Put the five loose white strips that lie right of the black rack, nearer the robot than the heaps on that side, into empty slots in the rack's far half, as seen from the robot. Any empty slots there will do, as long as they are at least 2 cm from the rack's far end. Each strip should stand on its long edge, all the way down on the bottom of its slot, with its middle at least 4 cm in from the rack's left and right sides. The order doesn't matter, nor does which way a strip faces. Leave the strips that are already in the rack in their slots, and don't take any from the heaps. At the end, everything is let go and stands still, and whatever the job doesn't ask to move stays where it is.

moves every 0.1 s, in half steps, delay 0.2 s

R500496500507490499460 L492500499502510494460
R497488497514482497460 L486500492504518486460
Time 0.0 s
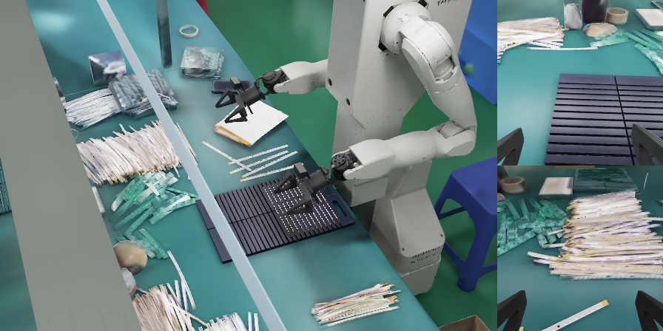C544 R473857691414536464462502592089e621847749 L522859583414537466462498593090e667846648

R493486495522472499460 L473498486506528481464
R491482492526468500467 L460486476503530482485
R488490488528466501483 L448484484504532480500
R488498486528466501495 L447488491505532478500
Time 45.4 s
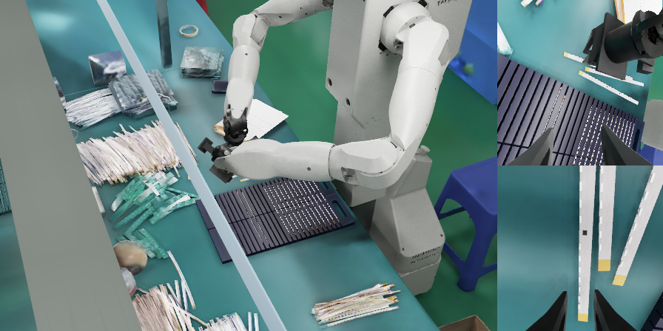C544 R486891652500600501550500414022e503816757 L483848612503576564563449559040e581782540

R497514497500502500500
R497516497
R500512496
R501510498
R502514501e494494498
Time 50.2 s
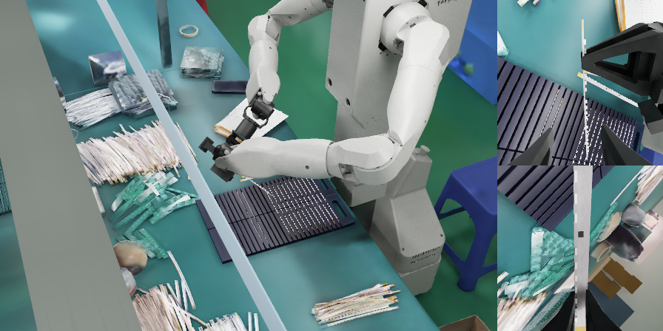C544 R476859631441557442502430429009e517824771 L484849614502577564562449559040e579779540

R498486488495504496500 L501512518
R498486488495504496500 L501512518
R499490491 L504512515
R500490489497502497500 L505514513
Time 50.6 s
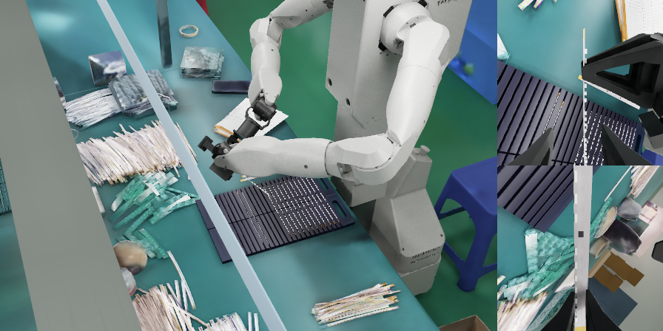C544 R477857630439554442498426433009e519826769 L483850615502577564563450559040e578780541

R499488491497504497500 L503514514
R499490491 L502510512
R501494494 L502506510
L502502505
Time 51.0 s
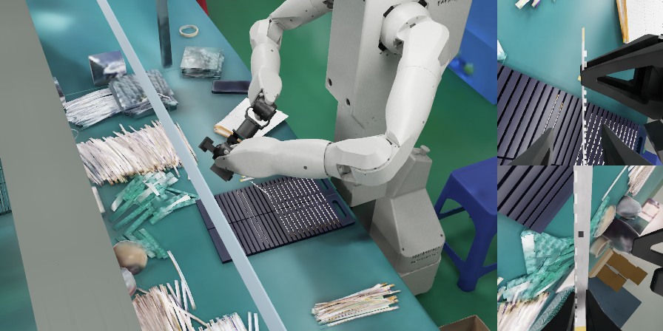C544 R477856628439554442496425434009e519827768 L483852617502577564563449559040e578781541

L502502505
L501502503
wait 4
L502508510500500500487
L504514517500500500487
L505518519500500500492
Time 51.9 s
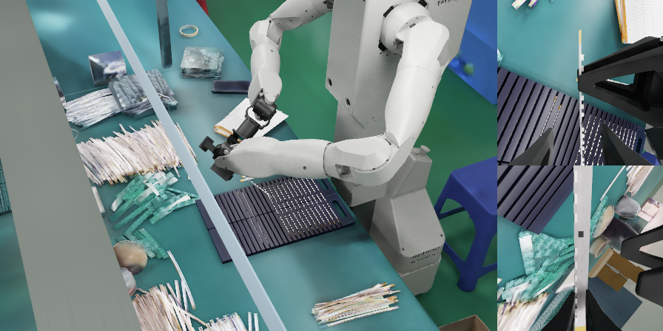C544 R477855628439554442495425434009e519827767 L483852618502577564563449559040e578781541

L505516519
L504512515
L502508512
L502508512500500500494
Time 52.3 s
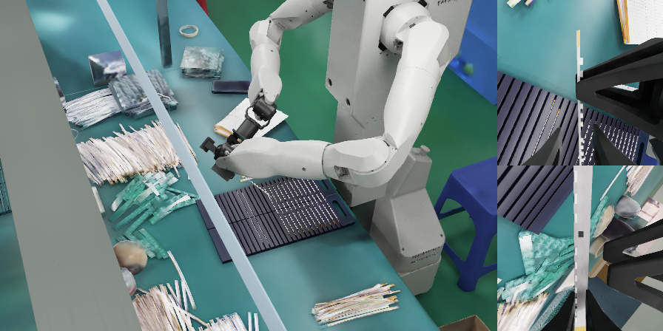C544 R477855628439554442495425434009e519827767 L484855621502577564563449559026e577784543

L500510511500500500494
L501508509
L500504504
L499502502
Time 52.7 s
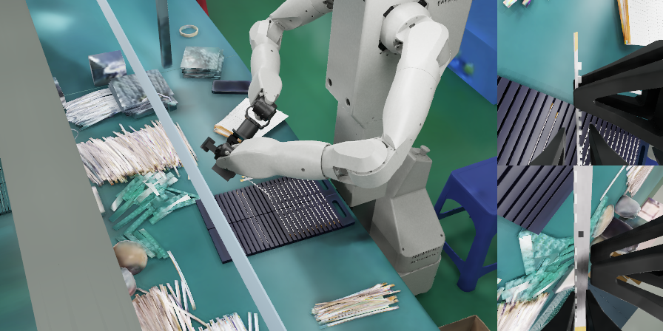C544 R477855628439554442495425434009e519827767 L484857623502577564563449559020e577785543

hold
hold
L500500500500500500481
L500500500500500500481
L500500500500500500493
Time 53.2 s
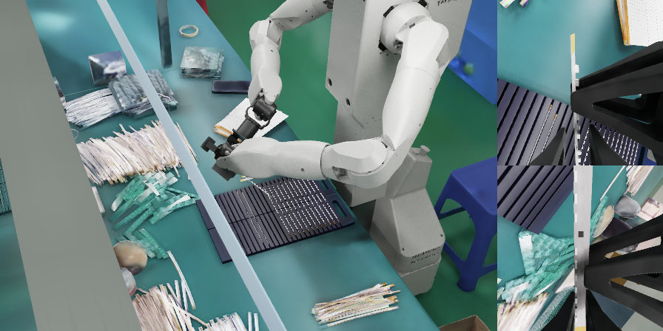C544 R477855628439554442495425435009e519827767 L484857623502577564563449559014e576785543

hold
hold
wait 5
R500500500500500500515
R501500503500500500515
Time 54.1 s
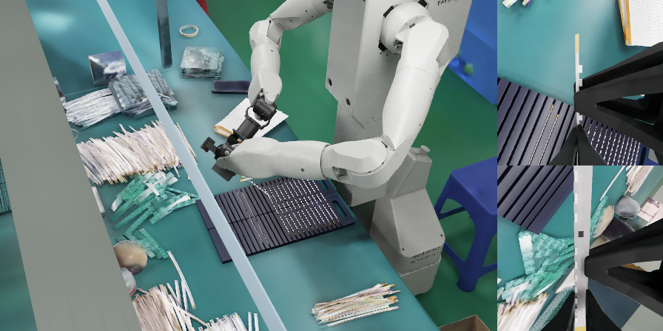C544 R477855628439554442495425435009e519827767 L484857623502577564563450560001e576785543

R503498503500500500511
R505498504
R511496511508492497500 L504510491492508499500
R516494518518486494500 L507518483486518498500
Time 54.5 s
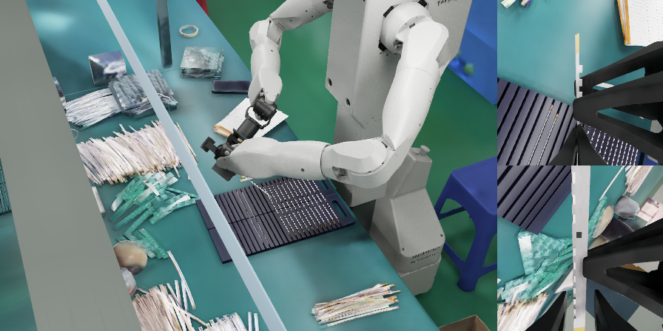C544 R477855627439554442495424435022e518827768 L484857623502577564563449559001e576785544

R522492531525478493500 L512532472477526499500
R528494536527476492500 L502526464476528501500
R537506546530474491500 L501530457475530502500
R543518551530474491500 L505540452473530502500e478504515
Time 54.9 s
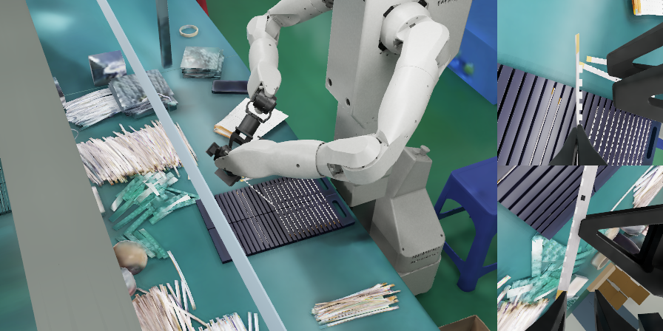C544 R481854630447562443498431427022e516824770 L488864621511582557568452556001e573783544

R524512534518484494500 L504526469483518499500e498526510
R523518534518486494500 L508536477486514498500
R535530539525480493500 L528564466481524494500
R529522530518484494500 L515546474484518497500e494522513
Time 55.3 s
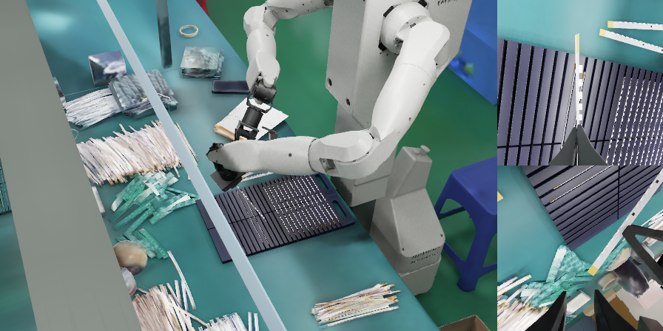C544 R488856639460576448508446416022e512817776 L488869612519590539579463548001e568781547

R522520531518484494500 L501526483485518500500e493528517
R529530539525478493500 L499534482481522498500
R537540546530474491500 L512552477478524495500
R539542545531474489500 L505538493484520497500e485526524
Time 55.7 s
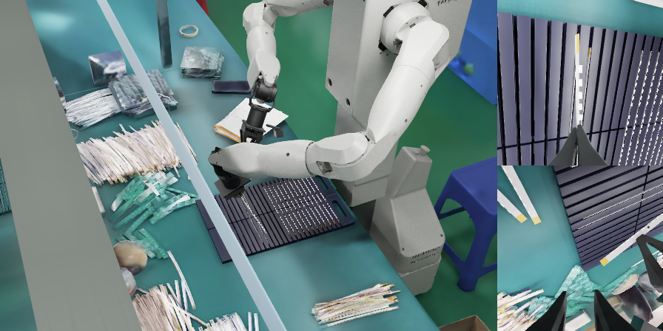C544 R495862645471585455517458411022e512815778 L491878607526594524585466540001e567785550

R536544544531476489500 L495522502493510501500e502540516
R531546539530476491500e501504494 L494524504
R528552536530474491500e501510487 L511532496
R532554531528476490500 L511524496e517538507
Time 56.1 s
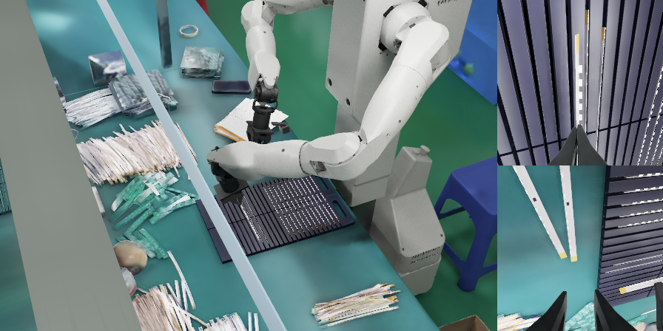C544 R503871654485595471531477408022e510813778 L491884606528595512589469533001e564789554

R524536519517484492500 L501510494e519538506
R514530513516486494500 L503506499
R510532513518484493500 L515512496
R504530511519484495500 L506506492e514522502
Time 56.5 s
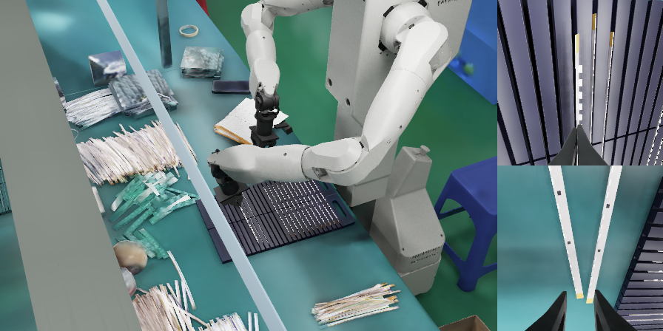C544 R509880660494599486544489411022e510814775 L491887606528595512589470533001e566794555

R509526504513486495500 L502502490e516526503
R506522502512488497500 L504506495
R501520503510492498500 L509508495
R498516499505496498500
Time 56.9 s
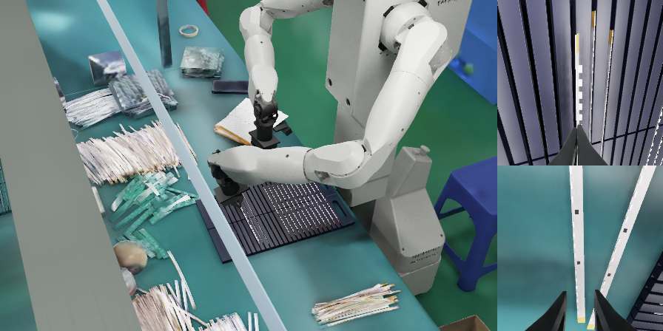C544 R511884662499600496551497414022e509815772 L491887606528595512589470533001e567797556

R498514499 L494492499e508520506
R500516500 L494496498e510520507
R502512501 L504504502
R502512501 L511508500
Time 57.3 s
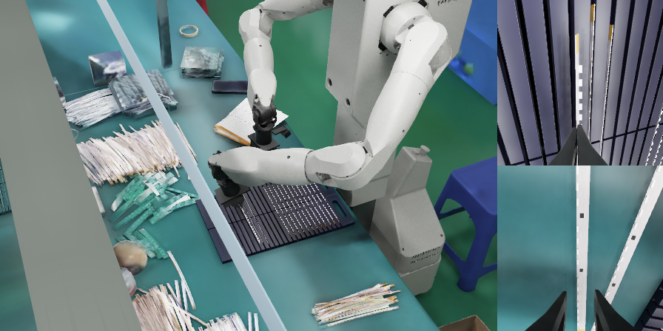C544 R510888662500600500554500416022e508816769 L491887605528595512589470534001e568799556

R499510502
R499510502 L494494499
R502506501 L494494499
hold
